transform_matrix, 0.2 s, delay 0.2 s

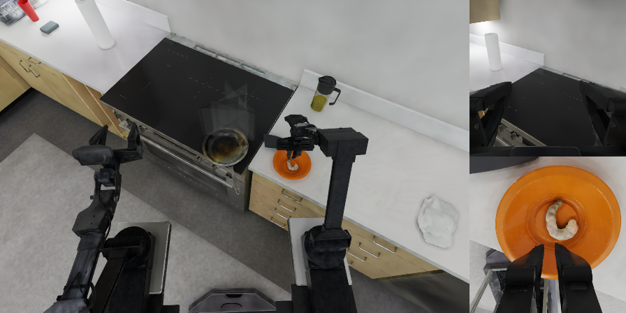R 402 -265 266, 3 0 -100, -3 -100 0, 11. L 300 307 650, 100 5 1, 5 -100 3, 78. Camera -134 -35 1269, 47 1 -88, 0 -100 -2
right matrix: 0.999 -0.026 0.026 0.402 -0.026 -1.000 0.002 -0.265 0.026 -0.002 -1.000 0.266; gripper: 0.011
left matrix: -0.014 0.051 0.999 0.300 0.031 -0.998 0.051 0.307 0.999 0.032 0.012 0.650; gripper: 0.078

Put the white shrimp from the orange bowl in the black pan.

right matrix: 0.986 0.163 0.027 0.404 0.162 -0.987 0.006 -0.268 0.027 -0.002 -1.000 0.229; gripper: 0.030
left matrix: -0.014 0.051 0.999 0.300 0.029 -0.998 0.052 0.307 0.999 0.030 0.013 0.650
